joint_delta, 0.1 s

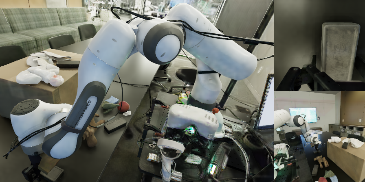R joints 38 65 -1 -84 -2 149 43, 536 413 13, 0 -1 -100, 6 100 -1, 72. Camera 172 652 666, 18 -83 -53, -94 -30 15

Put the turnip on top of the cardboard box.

R482410504396502517481499
